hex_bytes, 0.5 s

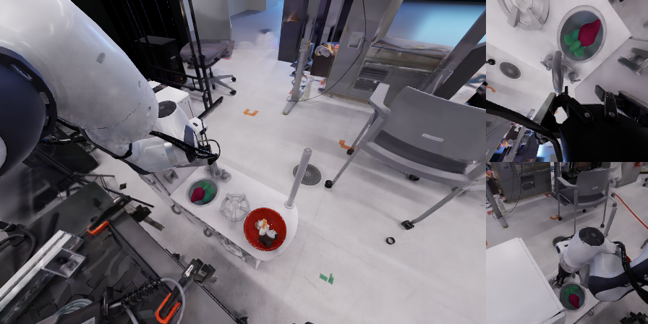R -225 565 492, -1 95 30, -100 2 -7, 67. Camera 719, -4 77 63, 100 5 0

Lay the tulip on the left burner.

AB981888986198FC363AA
